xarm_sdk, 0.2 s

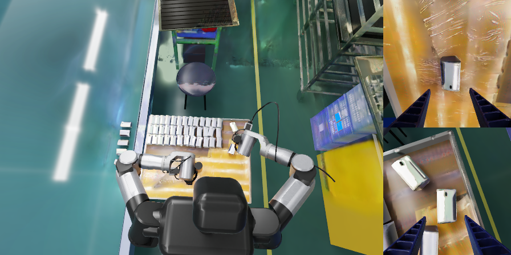R 450 -237 68, 39 -13 -91, -31 -95 0, 63. L 229 68 73, 0 0 -100, 100 0 0, 64. Camera 68 48 1319, 34 2 -94, 4 -100 -1
right.set_servo_cartesian([449.6, -236.6, 68.0, 180.0, -24.2, -18.1])
right.set_gripper_position(515)
left.set_servo_cartesian([228.9, 67.6, 72.6, -179.7, 0.0, 89.9])
left.set_gripper_position(525)

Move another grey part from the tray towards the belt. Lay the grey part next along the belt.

right.set_servo_cartesian([451.2, -238.7, 62.6, 179.8, -24.2, -17.9])
right.set_gripper_position(522)
left.set_servo_cartesian([229.2, 68.2, 67.3, -179.6, 0.1, 89.9])
left.set_gripper_position(526)
